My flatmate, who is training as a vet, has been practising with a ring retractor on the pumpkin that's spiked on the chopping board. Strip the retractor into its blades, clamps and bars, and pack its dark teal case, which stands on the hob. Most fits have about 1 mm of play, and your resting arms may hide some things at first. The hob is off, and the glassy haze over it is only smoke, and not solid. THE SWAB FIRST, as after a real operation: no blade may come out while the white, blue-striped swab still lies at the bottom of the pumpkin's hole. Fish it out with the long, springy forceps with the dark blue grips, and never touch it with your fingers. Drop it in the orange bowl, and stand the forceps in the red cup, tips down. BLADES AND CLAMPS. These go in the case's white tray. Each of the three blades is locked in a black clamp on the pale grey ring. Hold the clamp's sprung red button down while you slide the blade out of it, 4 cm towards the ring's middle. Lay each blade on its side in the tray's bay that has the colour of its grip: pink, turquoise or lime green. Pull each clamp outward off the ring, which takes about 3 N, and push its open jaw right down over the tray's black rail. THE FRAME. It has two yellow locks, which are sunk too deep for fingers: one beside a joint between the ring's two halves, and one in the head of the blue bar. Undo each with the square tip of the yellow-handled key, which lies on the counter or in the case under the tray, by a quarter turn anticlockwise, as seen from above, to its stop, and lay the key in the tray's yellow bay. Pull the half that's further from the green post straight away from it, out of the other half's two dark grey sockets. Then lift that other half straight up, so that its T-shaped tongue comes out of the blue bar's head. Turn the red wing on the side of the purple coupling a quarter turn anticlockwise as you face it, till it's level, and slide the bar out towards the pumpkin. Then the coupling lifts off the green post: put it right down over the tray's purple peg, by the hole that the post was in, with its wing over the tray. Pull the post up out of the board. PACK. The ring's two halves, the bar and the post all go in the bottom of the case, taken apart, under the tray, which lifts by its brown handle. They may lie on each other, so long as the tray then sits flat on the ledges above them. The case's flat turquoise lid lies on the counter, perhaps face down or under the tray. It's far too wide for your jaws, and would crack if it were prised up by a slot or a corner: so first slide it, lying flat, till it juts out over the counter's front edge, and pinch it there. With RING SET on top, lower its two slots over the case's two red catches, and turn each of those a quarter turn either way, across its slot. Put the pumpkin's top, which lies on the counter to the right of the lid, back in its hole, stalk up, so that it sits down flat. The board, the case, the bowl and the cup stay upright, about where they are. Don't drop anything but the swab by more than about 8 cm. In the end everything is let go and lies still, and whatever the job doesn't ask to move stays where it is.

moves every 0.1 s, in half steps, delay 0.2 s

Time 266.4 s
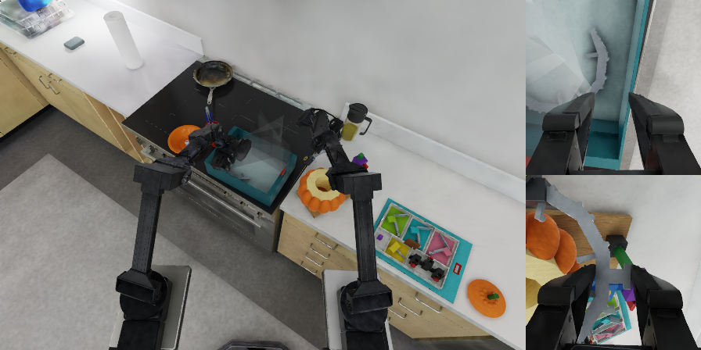C560 R573730417543589513565459564036 L472744402521597493460502408034

R476402511525506516490 L493462492500482477500
R469408508529508519490 L485458495502476476505
R459416505531508525490 L485456493502472471505
R464434505525504520490 L488462496502478478500
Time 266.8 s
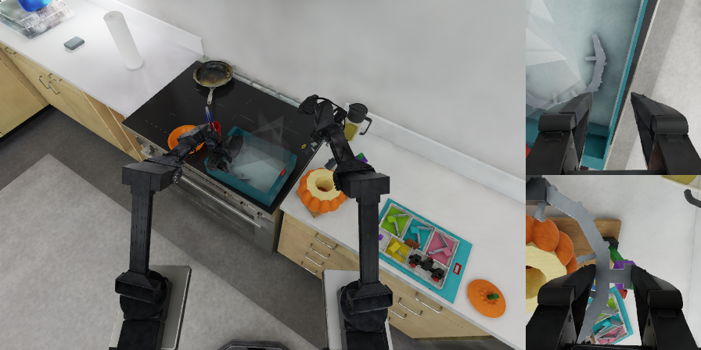C560 R570716418537590522569457558036 L471740400534594494471504405040

R449448507524504523490 L486464497503478480505
R431460509523504528490 L488462492502476478500
R434466508519502523490 L492464495502480482500
R426480507517500521490 L488466496502478482505
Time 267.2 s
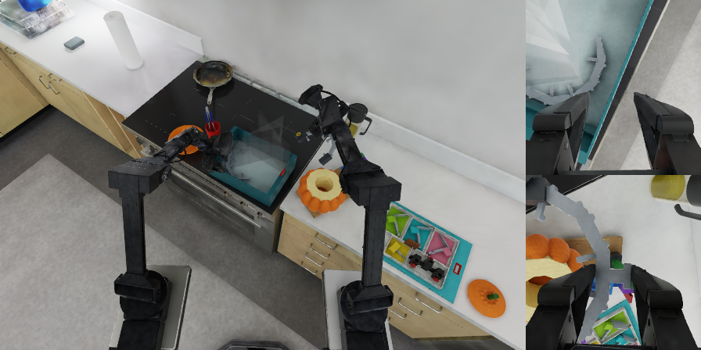C560 R564706419526590534577459549036 L469736398546589499485506401046

R415498507514502525490 L489468493502478482500
R405502508514502527490 L487468494502476482500
R429498505510500520490 L489474498502482489500
R431504505509498518490 L490476495502482489500
